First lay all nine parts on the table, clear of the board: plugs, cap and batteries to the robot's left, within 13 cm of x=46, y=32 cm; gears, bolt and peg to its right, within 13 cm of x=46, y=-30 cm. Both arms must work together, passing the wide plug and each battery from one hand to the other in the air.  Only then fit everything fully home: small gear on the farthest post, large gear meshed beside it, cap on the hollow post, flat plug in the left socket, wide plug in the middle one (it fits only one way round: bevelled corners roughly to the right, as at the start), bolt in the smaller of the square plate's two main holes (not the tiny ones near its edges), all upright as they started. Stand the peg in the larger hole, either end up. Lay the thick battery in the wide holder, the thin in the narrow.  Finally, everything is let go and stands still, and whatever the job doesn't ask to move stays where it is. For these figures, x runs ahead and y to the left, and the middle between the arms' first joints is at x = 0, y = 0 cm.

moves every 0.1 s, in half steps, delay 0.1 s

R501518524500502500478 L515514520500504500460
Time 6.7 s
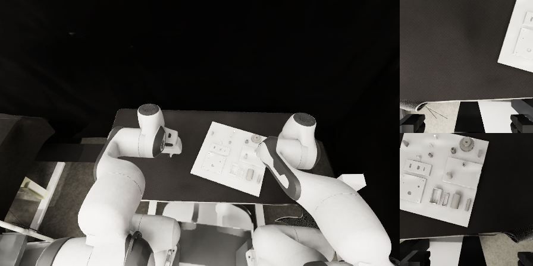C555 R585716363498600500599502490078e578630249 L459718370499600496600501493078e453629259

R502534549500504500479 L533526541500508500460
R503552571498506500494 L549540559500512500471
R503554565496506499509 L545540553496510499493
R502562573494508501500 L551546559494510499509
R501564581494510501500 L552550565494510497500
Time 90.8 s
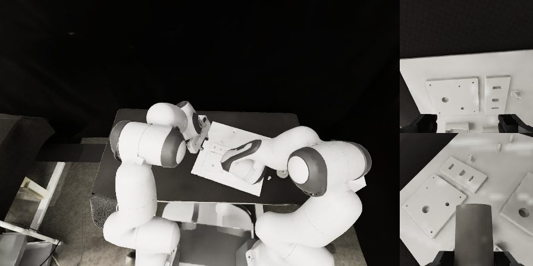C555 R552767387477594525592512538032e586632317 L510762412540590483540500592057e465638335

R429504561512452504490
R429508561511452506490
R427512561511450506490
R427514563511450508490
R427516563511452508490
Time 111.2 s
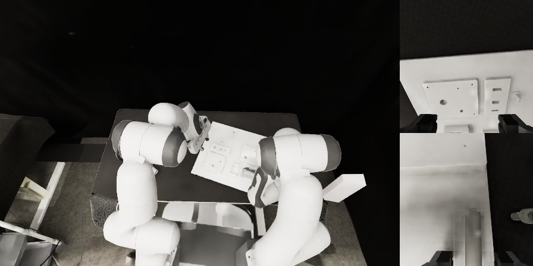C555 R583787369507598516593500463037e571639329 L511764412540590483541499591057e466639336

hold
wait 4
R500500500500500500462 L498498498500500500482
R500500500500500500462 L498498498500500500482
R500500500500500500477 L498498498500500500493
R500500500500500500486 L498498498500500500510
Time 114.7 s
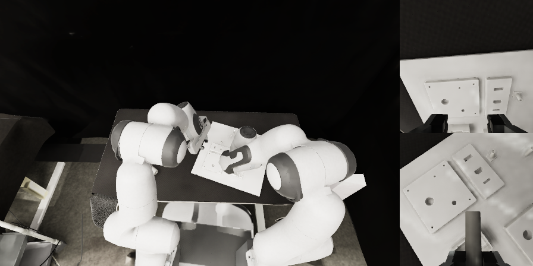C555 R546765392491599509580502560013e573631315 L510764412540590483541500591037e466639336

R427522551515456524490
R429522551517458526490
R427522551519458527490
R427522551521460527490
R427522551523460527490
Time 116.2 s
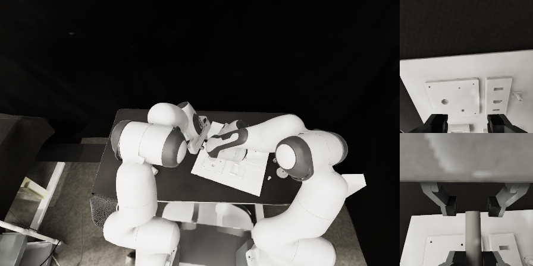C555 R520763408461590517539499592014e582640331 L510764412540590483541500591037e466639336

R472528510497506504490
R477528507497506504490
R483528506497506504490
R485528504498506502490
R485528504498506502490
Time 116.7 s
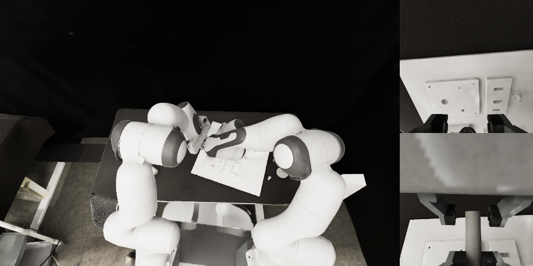C555 R519763409460590517538499592014e581641333 L510764412540590483541500591037e466639336

R485528504498506502490
R485524504498506502490
R490518503
R494510503
hold
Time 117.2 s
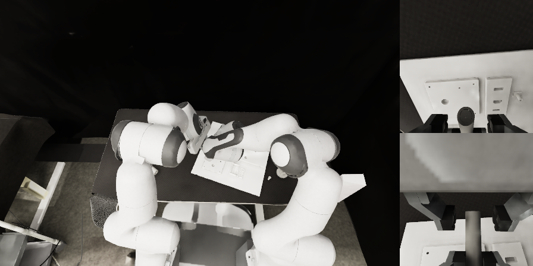C555 R516767409460590517540501591014e580643335 L510764412540590483541500591037e466639336

R502494502
R504492501
R502492498
R503494496
R503494494
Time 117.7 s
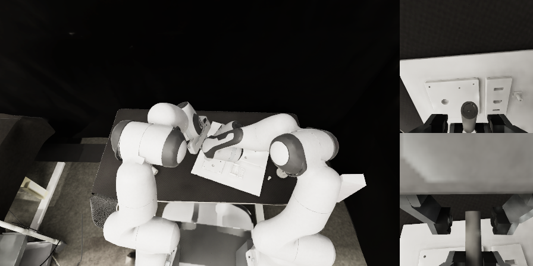C555 R516767410460590518541500591013e580644336 L510764412540590483541500591037e466639336

R503494494
R503494494
R503494494
R503494494
R503494494
R503494494
R503496494
R503498494
R503498494
R501500496
hold
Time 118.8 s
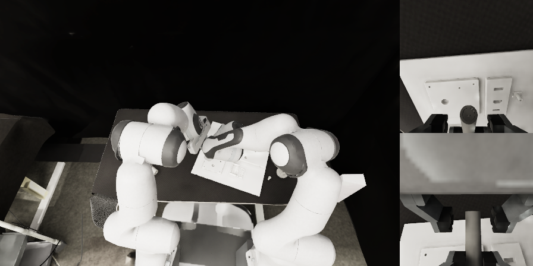C555 R517767409461590518541500591013e580643335 L510764412540590483541500591037e466639336

hold
hold
hold
L500500502500500500463
L500500502500500500463
L500500502500500500476
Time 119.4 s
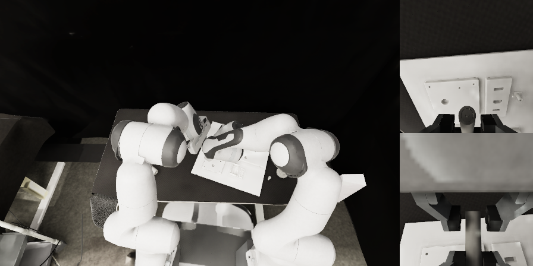C555 R517767409461590518541500591014e580643335 L510764412540590482541500591014e466639336

L500500502500500500487
L500500502500500500487
L502500502500500500487
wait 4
R500500500500500502525
R500500500500500502525
R500500500500500502524
hold
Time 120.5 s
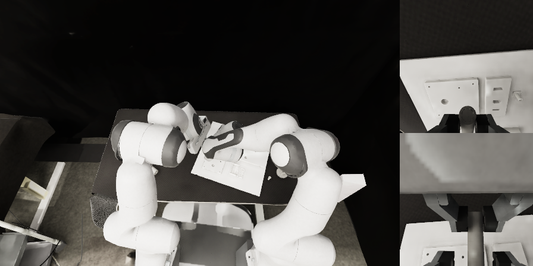C555 R516766409460590517541501591038e580643335 L510763412540590483541499591014e466639336

R504502503
R504504503 L500504498
R502504502 L500504498
hold
hold
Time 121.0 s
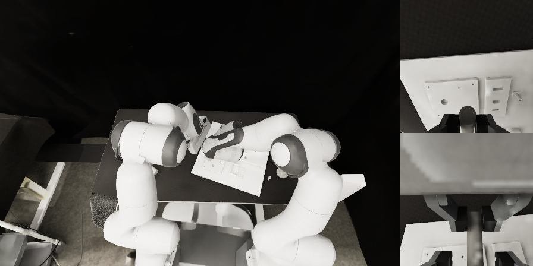C555 R517766409460590517541501591038e581643334 L510764412540590482541500591014e466639336

R519496491
R539488481
R563484478499508496500 L475498509
R584482477497518494500 L451498520
R587482483497526490500 L424502526498504498490
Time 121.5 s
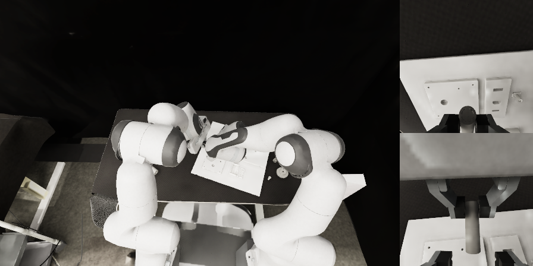C555 R523766408460590517545503589038e583642333 L509764413540590483540499592014e465639337

R582482489496532487500 L407504530497508494490
R574482492496534487500 L403508529495510493490
R569486497496536487500 L402514527493512493490
R566488501498538488500 L404518525493514493490
R564490503498538488500 L406522524493516493490
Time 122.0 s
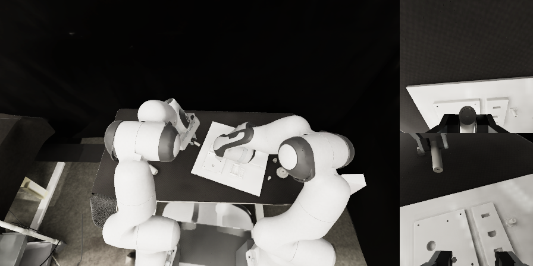C555 R537766408467592521561503579038e584638329 L492765418544587479543499590014e460641340

R544488502499528490500 L431518517495512495490
R544488504501528490500 L429518515494512497490
R548488504501532490500 L425518514494514497490
R557490508502536488500 L415520517495516495490
R546490504501528490500 L429516515496514497490
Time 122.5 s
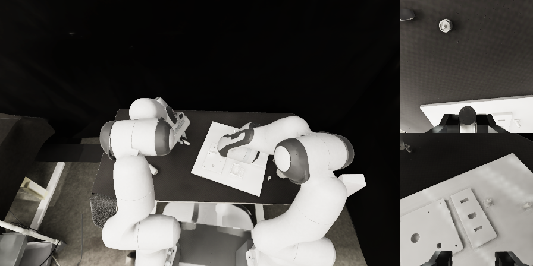C555 R547766410476594524574503567038e580637327 L478768421548584475548499588014e454645345

R546488506503528490500 L423518516495514495490
R548488506503530490500 L421520516495514495490
R555490509505534491500 L411522516493516495490
R544490506505526491500 L427518514494514497490
R544490506505526493500 L425522514494514497490
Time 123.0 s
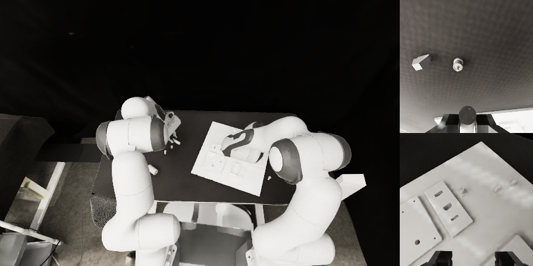C555 R557767412484595527585500552038e577637327 L464771424550581470552499585014e449650350

R546490506505528493500 L423524516495514495490
R555490509507532491500 L413526517493516495490
R543490508507524493500 L429522515494514497490
R543492508507524493500 L423526516492514497490
R543494510507526495500 L421530516493514495490
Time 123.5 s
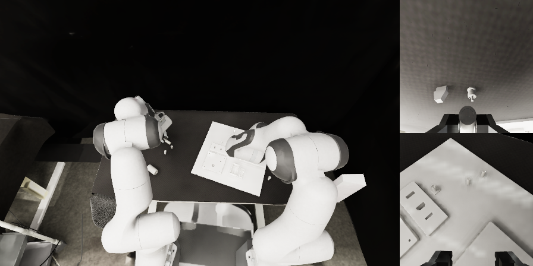C555 R565768414491595530593497537038e576637327 L451775427552578465557499582014e443657355

R553498513509532493500 L413534517493516495490
R539498511507524495500 L429528515494514497490
R550504515509532495500 L440540514494512497490
R562510520511540495500 L452548512494512497490
R579516527514548498500 L469550508496512499490
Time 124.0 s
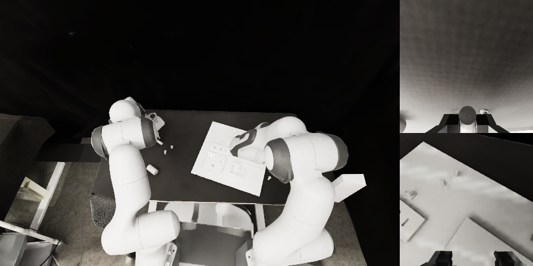C555 R576767416498594533598496519038e575638328 L440781429554574461561498580014e437666359

R589524530514552498500 L477548505498510502490
R590528534516554500500 L486532502498508502490
R588530538516554502500 L488514500497506504490
R564524537512540502500 L490500501499506504490
R557526538512536502500 L488498498499506504490
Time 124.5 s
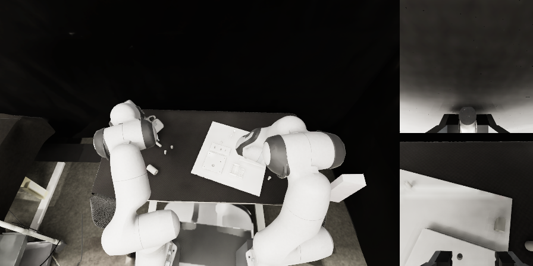C555 R591770418508592539599496488038e576641332 L438787430554573459562498579014e436672362

R550524537512532502500 L490498497499506504490
R546524534512530502500 L490498497499506504490
R540522532510526501500 L492498499
R529526528510522501500 L494498499
R517526526508516501500
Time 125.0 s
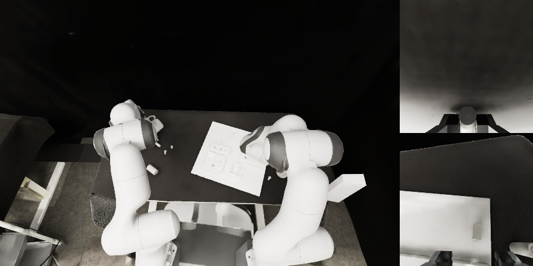C555 R600773420513591540596499473038e578645336 L437787430552574458564499577014e436672362

R507528525508512499500
R503528523508510499500
R503526523508510499500
R503526523506508499500
R505522521506508499500
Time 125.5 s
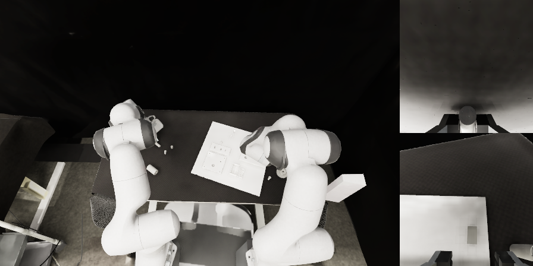C555 R601777421514591540595500468038e579647339 L437787429552574458564499577014e435672362

R505516521506506499500
R503510521506506499500
R501508520506504499500
R501504520506504499500
R499504520506504499500
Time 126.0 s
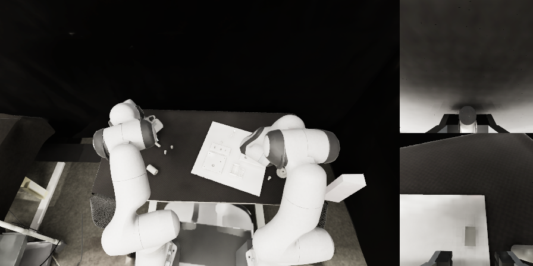C555 R601778421514591540595500467038e579649341 L437787429552574458564499577014e435672362

R500504518506504499500
R500506516506504499500
R501508510
R501506506
hold
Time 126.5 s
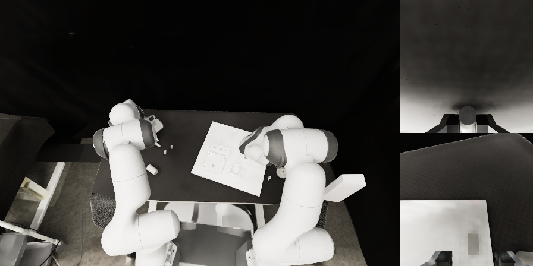C555 R601779423516589542594500465038e579650342 L437787429552574458564499577014e435672362

hold
R500494500
R498494498
R498494498
R498496498
R498496498
R498496498
R498496498
R498496498
R498496498
R498496498
R499496496
R499496496
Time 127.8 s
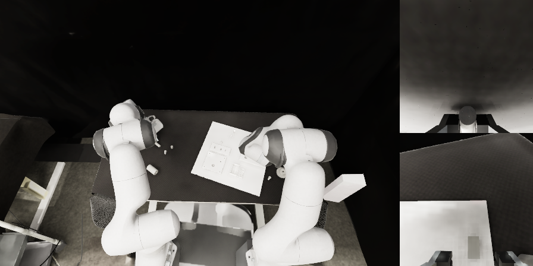C555 R601780424516589543594500465038e580651343 L437787429552574458564499577014e435672362

R501496496
R501496496
R501516496 L500500500500500500525
R500538498498504500500 L500500500500500500525
R502544498 L500500500500500500524
R502546500
R502542502 L500478500
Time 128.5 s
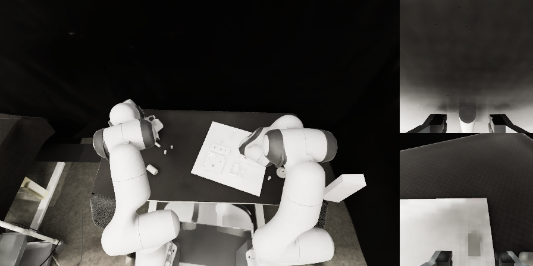C555 R601781423515590542594500465038e580652343 L437787429552574458564499577039e435672362

R503536506 L500456500
R505530509 L519434494502496502500
R505526511 L538416489501494504500
R504524513 L540424485501492504500
R504522513 L564432474501490506500
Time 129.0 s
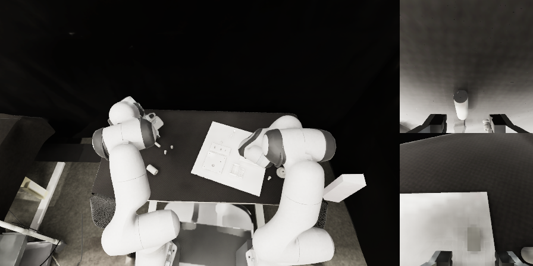C555 R601783422516590541593500464038e580653345 L439780431552575458563499577039e437669360

R504522513 L579444466503488508500
R505518511 L594454462505486509500
R503512508 L604458462507482509500
R501504504 L606460460507480507500
L600460459507480507500
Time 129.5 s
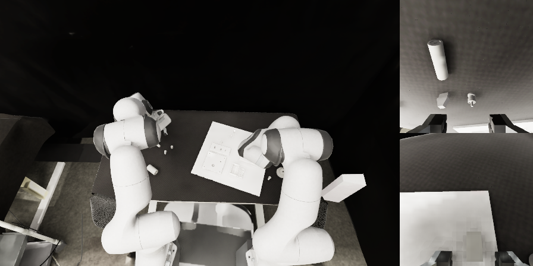C555 R602787424517589542593499464038e580656347 L454773429550578461560501580039e443659356

R498492498 L599462457507480507500
R499492496 L597462456507480507500
R499492496 L594464458507480509500
R499492496 L595466456509480509500
R499492496 L594468458509480509500
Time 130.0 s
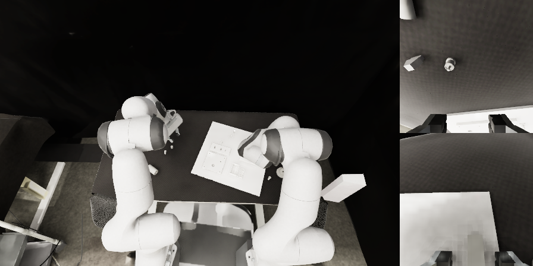C555 R602787424517589542593499464038e580657347 L472769426548581467555501584039e450651350

R499492496 L593468456509478507500
R499492496 L593470456507478507500
R499492496 L591470456507478507500
R499494496 L587472455507480509500
R499494494 L579476454507482507500
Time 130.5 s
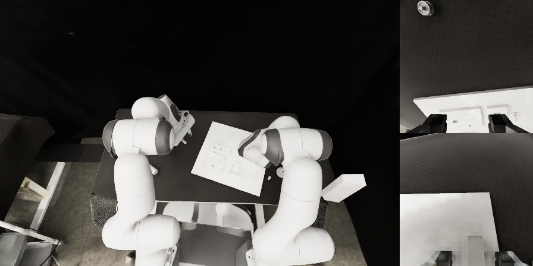C555 R602786424517589542593500464038e580656347 L491766422547584473548501588039e457645345

R499496494 L569478455505482507500
R499498492 L554482459505484505500
R499500494 L539484463503484504500
R499502496 L522486469504486503500
L516488470504488501500
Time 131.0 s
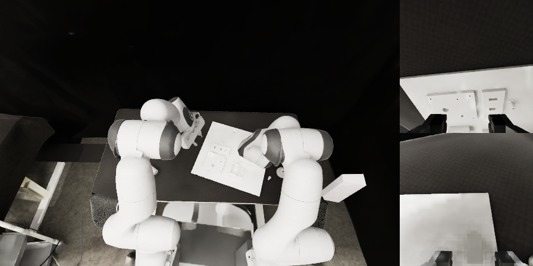C555 R602786424517589542593500464038e580656346 L503764418545586476545501589039e462642342

L512488471504490501500
L512488471504490501500
L514488472504490501500
L514488472502490500500
L514488472502490500500
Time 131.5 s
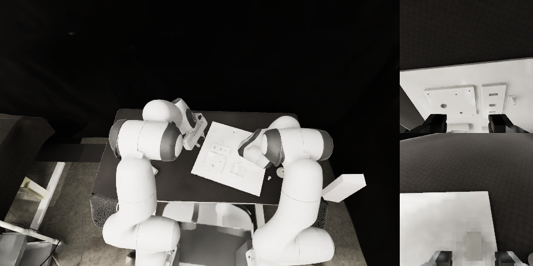C555 R602786423517589542593500464038e580656346 L506764416546586477544500590039e463642341

L512488471502490500500
L505488474504490501500
L501488478504490503500
L497488479504490503500
L495488479502490502500
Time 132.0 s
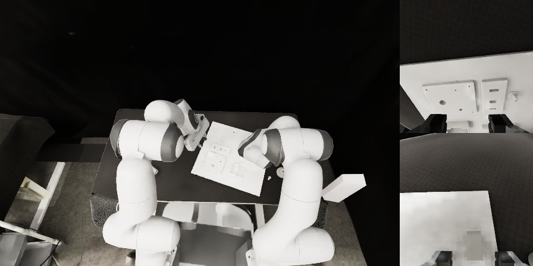C555 R601786423517589542593500464038e580656346 L509764416546586477544500590039e464641340

L493488479502490500500
L493488479502490500500
L493490479502492500500
L494494481
L496498487
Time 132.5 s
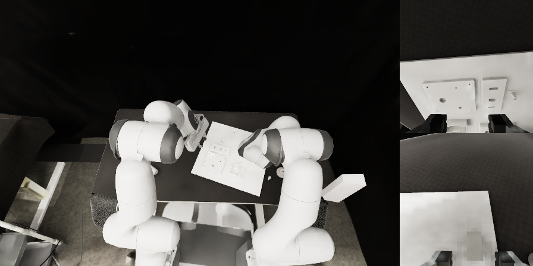C555 R601786423516589542593500464038e580656346 L508763414546586480541499591039e464640338

L497502494
L498504502
L501506504
L501504506
L503504506
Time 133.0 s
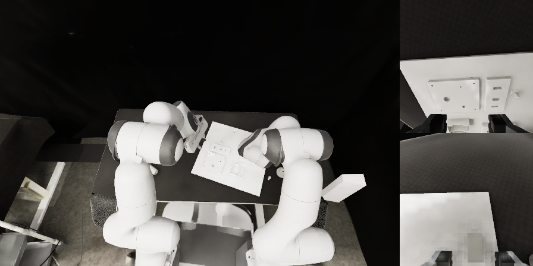C555 R601786424516589542593500464038e580656346 L507762412546586480540499592039e464639337

L503504506
L503504506
L503504506
L503504506
L503504506
L503504506
L501506504
L502506502
L500504500
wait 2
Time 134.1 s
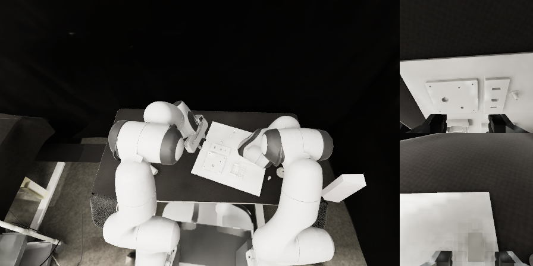C555 R601786424516589542593500464038e580656346 L508763413546586480540500592039e464639337

hold
hold
R502500500500500500461
R502500500500500500461
R502500500500500500477
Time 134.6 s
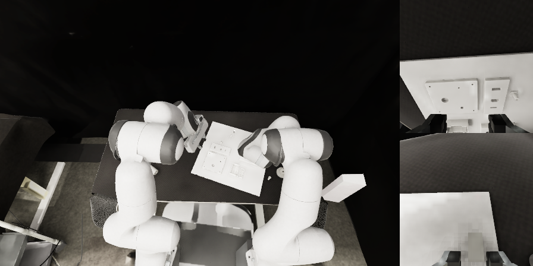C555 R601786424516589542593500464011e580655346 L508763413546586480540500592039e464639338

R502500500500500500489
R502500500500500500489
R502500500500500500489
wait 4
R500478500
R498456500
R483438494500490500490
R463424489500478502490
R434428477500464502490
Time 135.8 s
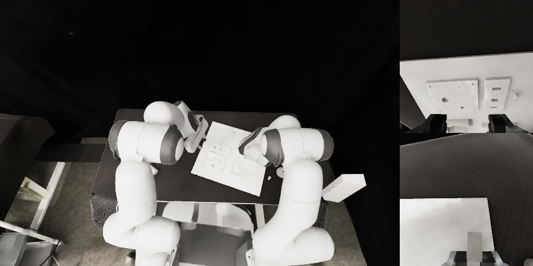C555 R601781425516589543594499467011e580653344 L508763413546586480540500592039e464639338

R416438463500454502490
R403452453500448502490
R404462449500446502490
R408468451502446502490
R409470454504446501490
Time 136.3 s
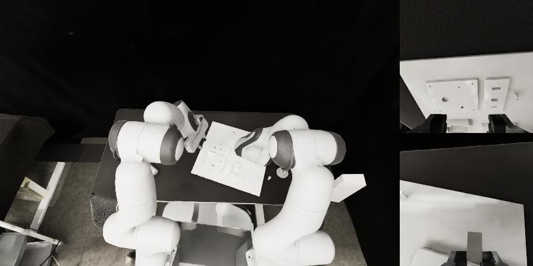C555 R584774422501590545600501496011e584646337 L508763413546586480540500592039e464639338

R409470455504444501490
R409470457506444501490
R407470459506444501490
R409472459506446501490
R409474457504446499490
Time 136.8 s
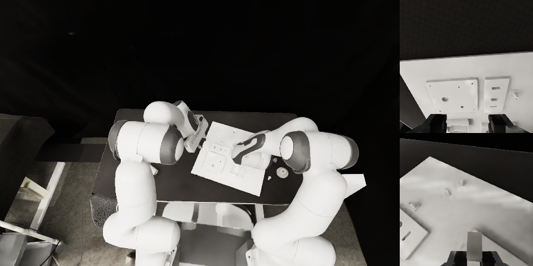C555 R567771417484588544595502530011e590643334 L508763413547586480540500592039e464639337

R407476457504446499490
R405476459502444500490
R405478459502444500490
R406480463504444501490
R408484465504446501490
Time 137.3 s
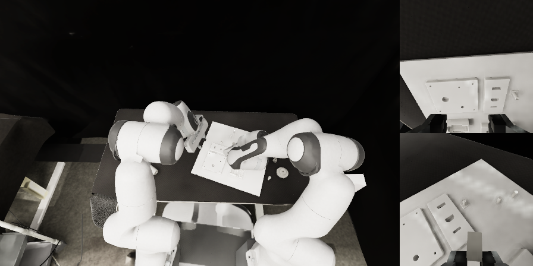C555 R549767412470588537580502560011e593642332 L508763413547586480540500592039e464639337

R406488467504446503490
R401492469504444503490
R401494475503444504490
R403496483503446506490
R426498494503460508490
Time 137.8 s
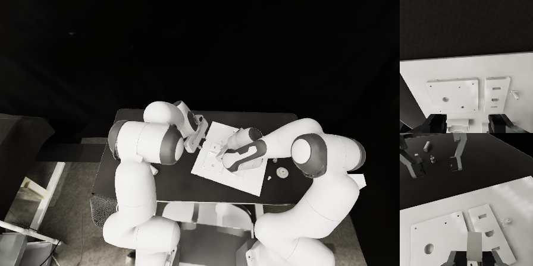C555 R532765406461588526555499583011e595642331 L508763413546586480540500592039e464639337

R435500505503472508490
R442502512501478508490
R444504515501482506490e520536535
R450504511501486506490
R452504512501492506490
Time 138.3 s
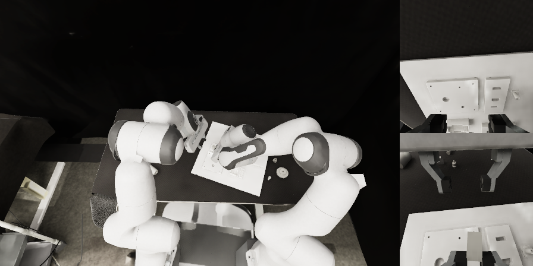C555 R524764407457588521542499591011e596645334 L508763413546586480540500592039e464639337

R456506510499498506490
R458506511
R460504509
R464504509
R466506510
